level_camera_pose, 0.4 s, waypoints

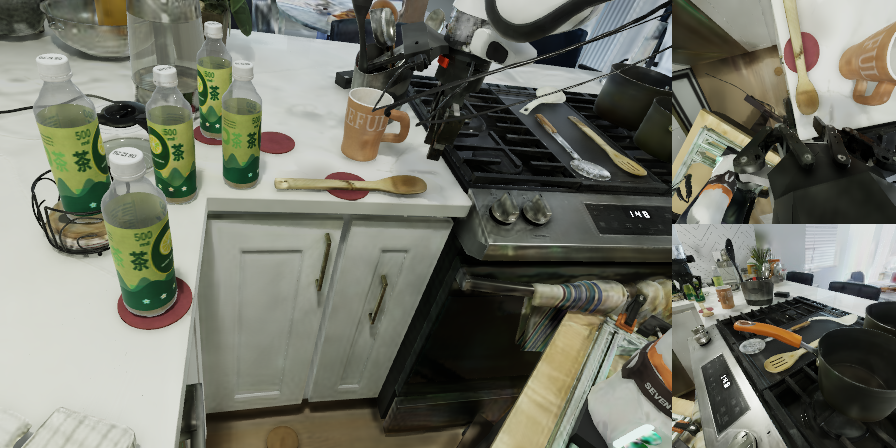R 221 338 651, -4 100 0, 9 1 100, 50. Camera 461, 10 63 77, 99 -15 0
R555585413496600500509501600050

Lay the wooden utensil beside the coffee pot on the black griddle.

R523600418481598496482501598050
